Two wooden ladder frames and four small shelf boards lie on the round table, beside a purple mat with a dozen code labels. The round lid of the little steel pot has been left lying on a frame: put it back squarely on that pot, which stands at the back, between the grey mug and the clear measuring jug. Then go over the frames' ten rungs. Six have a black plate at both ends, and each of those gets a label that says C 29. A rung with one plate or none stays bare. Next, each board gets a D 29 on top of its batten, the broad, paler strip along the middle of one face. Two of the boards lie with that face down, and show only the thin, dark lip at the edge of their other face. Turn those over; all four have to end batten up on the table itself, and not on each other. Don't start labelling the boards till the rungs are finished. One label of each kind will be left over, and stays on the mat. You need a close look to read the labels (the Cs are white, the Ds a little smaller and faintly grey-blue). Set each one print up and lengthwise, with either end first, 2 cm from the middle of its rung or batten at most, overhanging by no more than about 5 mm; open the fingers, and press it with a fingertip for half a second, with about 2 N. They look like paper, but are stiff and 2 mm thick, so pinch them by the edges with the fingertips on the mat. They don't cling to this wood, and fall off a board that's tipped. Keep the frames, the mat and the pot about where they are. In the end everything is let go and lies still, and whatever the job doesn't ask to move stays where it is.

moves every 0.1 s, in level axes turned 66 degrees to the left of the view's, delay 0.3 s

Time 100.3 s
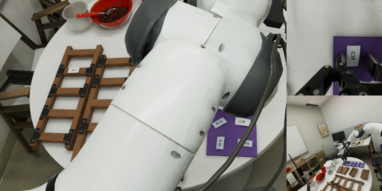C516 R567613413501600500404501472039e460493398

R499498498
R499499498
R499500498
R499500498
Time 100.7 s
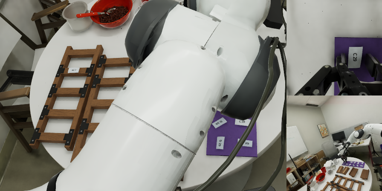C516 R567614413501600500404501472039e461495398

R499500498
R499500498
R499500498
R499500498
R499500498
R499500498
R499500498
R499500498
R499500498
R499500498
R499500498
R499500498
R499500498500500501469
R499500498500500501469
R500501498500500501471
R499502499500500501482
